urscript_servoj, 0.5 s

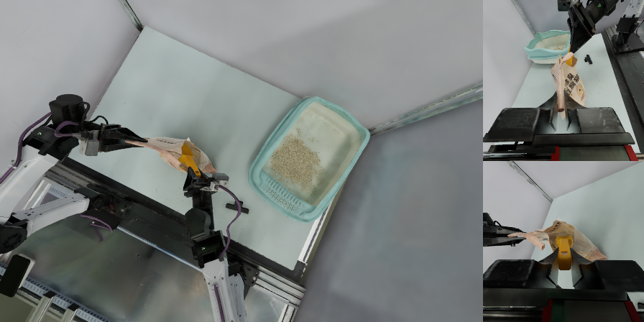R joints 45 70 43 13 10 42, 288 -21 238, 80 56 -24, 33 -73 -61, 21. L joints 2 74 58 -28 78 63, 292 162 267, 19 -97 -14, -94 -14 -32, 11. Camera 313 -176 907, 11 4 -99, 44 -90 1
servoj([0.7899, 1.2193, 0.7466, 0.2250, 0.1787, 0.7246]) # right
rq_move(193) # right
servoj([0.0403, 1.2938, 1.0042, -0.4918, 1.3692, 1.0945]) # left
rq_move(223) # left

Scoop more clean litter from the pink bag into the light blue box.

servoj([0.9062, 1.1343, 0.5947, 0.3887, 0.3116, 0.6489]) # right
rq_move(255) # right
servoj([0.0392, 1.1165, 0.8484, -0.4217, 1.3660, 1.1192]) # left
rq_move(255) # left
